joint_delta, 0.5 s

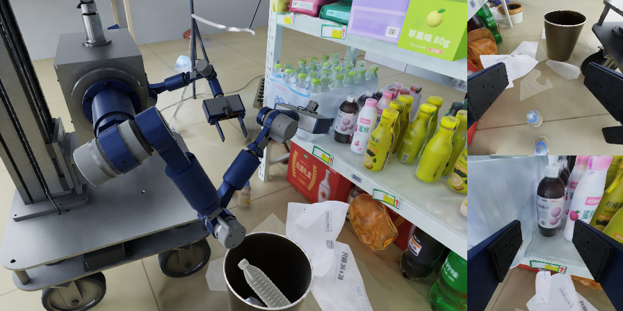R joints -68 91 76 -110 9 63 -5, 625 -122 512, 88 33 -36, 36 -93 3, 55. L joints -106 -74 115 -105 -72 77 55, 409 112 370, 0 -87 -50, -100 0 0, 86. Camera 6 -865 998, 31 76 -56, 93 -38 0

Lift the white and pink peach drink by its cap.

R677541550688412482560499 L503502499498502499501500
